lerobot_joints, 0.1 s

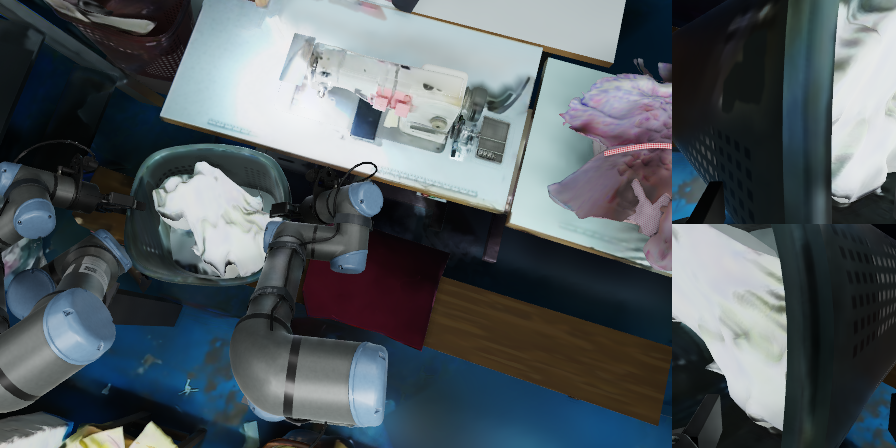R joints -75 -100 -130 -42 130 -5, 389 -148 846, -20 61 -77, 24 -73 -64, 88. L joints -34 -60 -154 -84 60 46, 273 223 836, 19 -61 -77, 23 -73 64, 87. Camera 170 -370 2155, 19 7 -98, 36 -93 0
{"right_j1.pos": -75.2, "right_j2.pos": -99.9, "right_j3.pos": -130.4, "right_j4.pos": -42.3, "right_j5.pos": 130.2, "right_j6.pos": -5.0, "right_grip.pos": 100, "left_j1.pos": -33.5, "left_j2.pos": -59.8, "left_j3.pos": -153.6, "left_j4.pos": -84.0, "left_j5.pos": 60.2, "left_j6.pos": 45.7, "left_grip.pos": 100}

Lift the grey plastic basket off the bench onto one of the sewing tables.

{"right_j1.pos": -74.6, "right_j2.pos": -100.2, "right_j3.pos": -130.7, "right_j4.pos": -41.5, "right_j5.pos": 130.3, "right_j6.pos": -4.6, "right_grip.pos": 100, "left_j1.pos": -33.8, "left_j2.pos": -60.1, "left_j3.pos": -153.9, "left_j4.pos": -83.4, "left_j5.pos": 60.0, "left_j6.pos": 45.4, "left_grip.pos": 100}
